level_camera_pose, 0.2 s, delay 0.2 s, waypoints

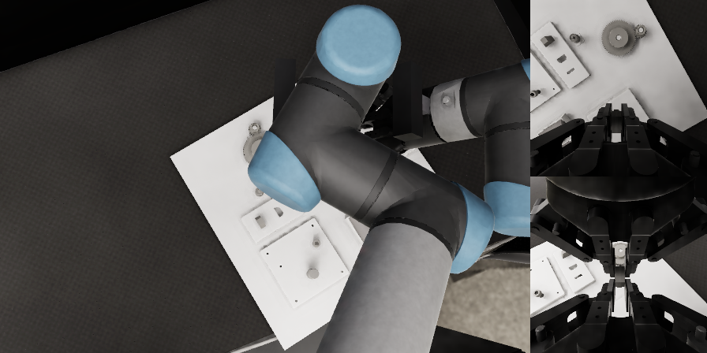R 124 698 210, -67 74 3, 5 0 100, 11. L 88 696 211, 0 100 0, 5 0 100, 11. Camera 833, 0 98 21, 100 0 0
R531674302433574503505500600011 L522674303500600500505500600011

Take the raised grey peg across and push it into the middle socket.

R531674302433574503505500600030 L522674303500600500505500600000
